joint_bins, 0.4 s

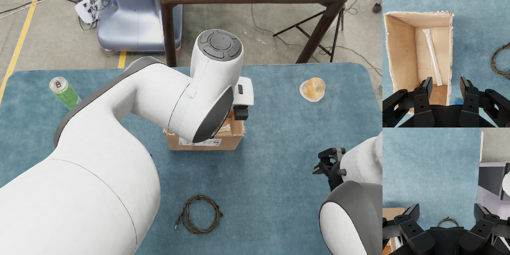R joints 0 -40 -1 -154 0 113 44, 328 -254 299, -2 0 -100, -100 -1 2, 85. L joints -26 9 -1 -118 3 130 15, 525 -14 225, 6 1 -100, -100 -1 -6, 44. Camera 230 30 864, 40 -1 -91, 0 -100 1

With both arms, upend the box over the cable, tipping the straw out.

126 136 125 128 136 137 141 255 127 127 131 126 125 130 41 253
